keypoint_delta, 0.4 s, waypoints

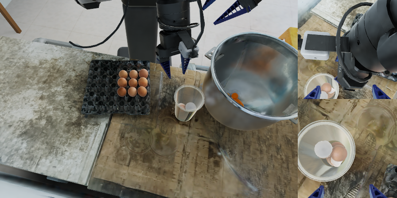R 95 543 373, 18 87 -47, -94 0 -35, 49. L 163 351 430, -71 64 -29, -38 0 93, 58. Camera 783, 0 89 46, 100 0 0

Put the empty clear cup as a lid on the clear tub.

done
